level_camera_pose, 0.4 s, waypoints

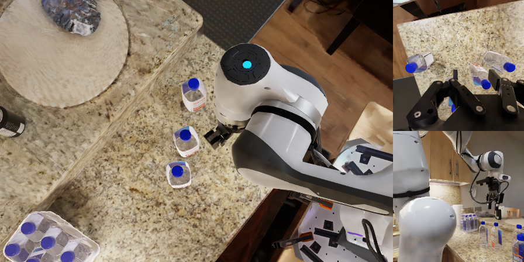R 76 859 170, 4 100 -9, -77 -3 -64, 60. Camera 1150, 0 98 20, 100 0 0
R519715293504600491423497436060

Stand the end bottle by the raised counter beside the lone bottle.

R498732330500600500412500453060
